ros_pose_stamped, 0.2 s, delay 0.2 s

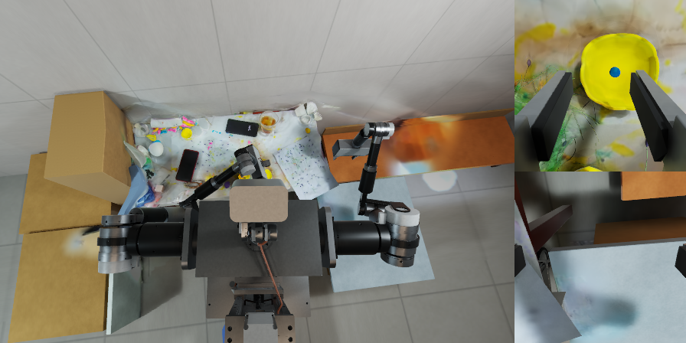R 388 -413 75, -1 -1 -100, 2 -100 1, 82. L 332 -31 63, 7 -31 -95, -96 -28 2, 31. Camera -40 8 1227, 30 -1 -95, -1 -100 0
right_pose: {position: {x: 0.3880, y: -0.4127, z: 0.0751}, orientation: {x: 1.000, y: 0.011, z: -0.005, w: 0.003}}
right_gripper: {position: 0.0820}
left_pose: {position: {x: 0.3317, y: -0.0312, z: 0.0633}, orientation: {x: 0.791, y: -0.590, z: 0.123, w: 0.104}}
left_gripper: {position: 0.0306}

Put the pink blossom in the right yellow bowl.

right_pose: {position: {x: 0.3869, y: -0.4115, z: 0.0735}, orientation: {x: 1.000, y: 0.011, z: -0.005, w: 0.003}}
left_pose: {position: {x: 0.3511, y: -0.0253, z: 0.0908}, orientation: {x: 0.833, y: -0.532, z: 0.114, w: 0.098}}
left_gripper: {position: 0.0302}
